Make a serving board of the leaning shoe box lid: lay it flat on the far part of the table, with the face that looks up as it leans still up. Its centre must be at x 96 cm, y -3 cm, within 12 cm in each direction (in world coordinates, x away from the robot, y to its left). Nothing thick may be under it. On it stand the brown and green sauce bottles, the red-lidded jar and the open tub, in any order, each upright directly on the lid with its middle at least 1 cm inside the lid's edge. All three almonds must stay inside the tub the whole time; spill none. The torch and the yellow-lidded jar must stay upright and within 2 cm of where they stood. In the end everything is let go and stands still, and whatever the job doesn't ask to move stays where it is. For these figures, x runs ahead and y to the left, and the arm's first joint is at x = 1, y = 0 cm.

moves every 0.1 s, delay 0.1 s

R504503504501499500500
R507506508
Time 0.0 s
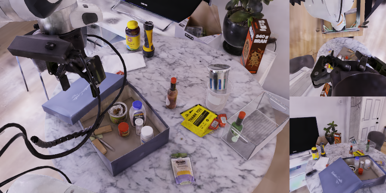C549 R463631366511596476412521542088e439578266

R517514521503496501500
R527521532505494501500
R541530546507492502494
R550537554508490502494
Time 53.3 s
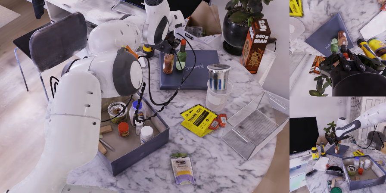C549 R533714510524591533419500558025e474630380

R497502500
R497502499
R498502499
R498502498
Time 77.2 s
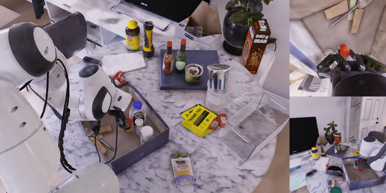C549 R483738422530595507470503595044e432591352

R480418503500494508490
R487439516499490509490
R496457530499486509490
R509475552499481507490
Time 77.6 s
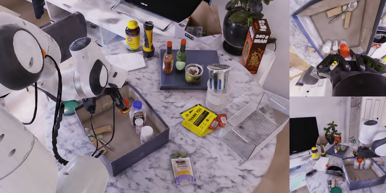C549 R481715427529595509464502593044e434580338

R520484570499476505490
R531494581499474504490
R539500586500473503490
R548508585500473502490
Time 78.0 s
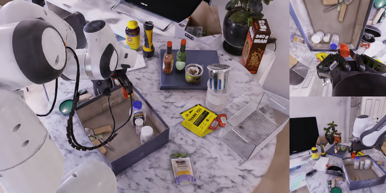C549 R486711445522597514444501583044e442582345

R553513584500473501490
R559517580500474501490
R563518578501475501490
R568518574502476501490
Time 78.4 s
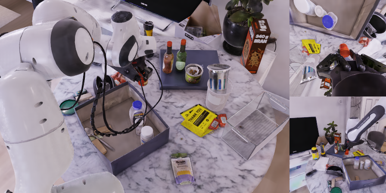C549 R502716465517597517425502566044e451593361

R572518572502476501490
R568519565503479501490
R564520560504481501490
R548527550504485501490
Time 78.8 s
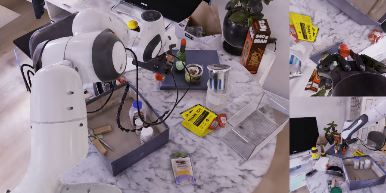C549 R522726480513598518413502549044e466610373

R535533542504489501490
R521532533505493501490
R512528526505496500490
R509515522505497500490
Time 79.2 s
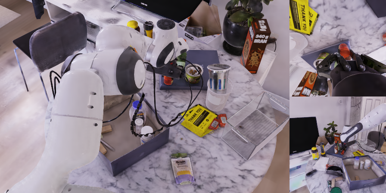C549 R531740486510598518408502540045e475625379

R500500500500500500490
R500500500
R500500497
R500500498
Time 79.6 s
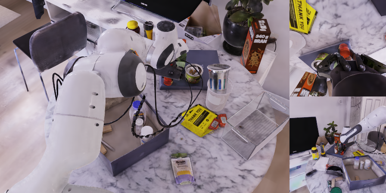C549 R531742488510598518408502540044e476628380

R501500500
R502499502501500500490
R504499506502499500490
R506499511504499500490
R507501513504499501490
R507503515505499501490
R507505513505499501490
R507507511504499501490
R506507510504499501490
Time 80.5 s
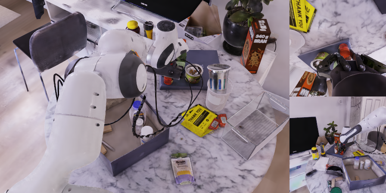C549 R531742489510598519408502539044e476629380

R506507509504499501490
R506507508504499501490
R506507507503499501490
R506507507503499501490
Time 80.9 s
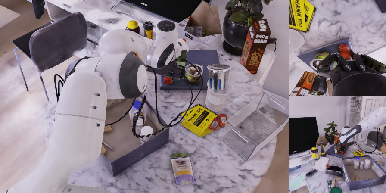C549 R531742490510598520408501539044e477630380

R506507507503499501490
R506507506503499501490
R506507506503499501490
R505507506503499501490
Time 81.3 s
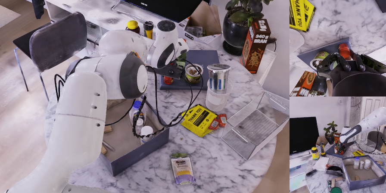C549 R531742490510598520408501539044e477630380

R506507506503499501490
R505507506503499501490
R505507506503499501490
R506507506503499501490
R506506506503499501490
R505506506503499501520
R505506506503499501520
R505501504503499501520
R506490505504499500513
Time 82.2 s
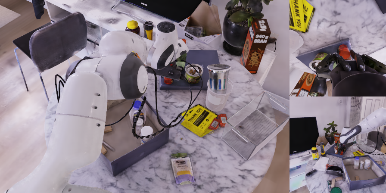C549 R531745489509598519408501539056e477631380

R507462504505499499500
R505440502505499499500
R499420489505499500500
R494407474503499500500
